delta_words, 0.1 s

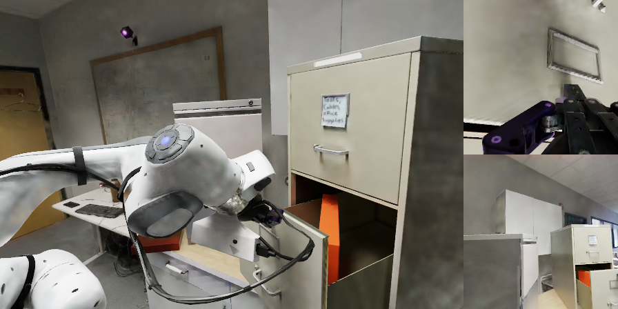R 67 277 528, 45 67 59, -81 3 58, 0. Camera 675, -1 21 98, 100 6 0

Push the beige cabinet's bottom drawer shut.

R right 59 up 3 away 21 tipaway 4 cw 5 tipright 3
